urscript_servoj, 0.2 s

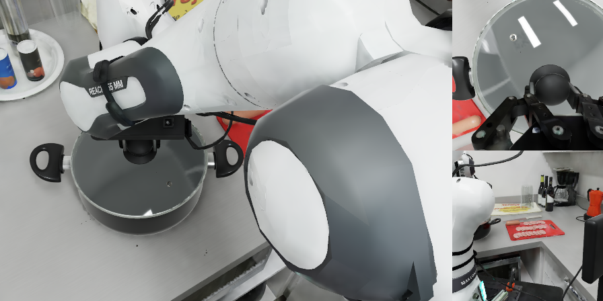R joints 10 17 15 -121 -8 137 31, 520 246 144, 0 0 -100, 0 100 0, 46. Camera 9 199 857, 57 -12 -81, -6 -99 10
servoj([0.1782, 0.2914, 0.2690, -2.1187, -0.1397, 2.3904, 0.5434])
rq_move(120)

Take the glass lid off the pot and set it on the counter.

servoj([0.1774, 0.2859, 0.2700, -2.1209, -0.1361, 2.3873, 0.5407])
rq_move(236)
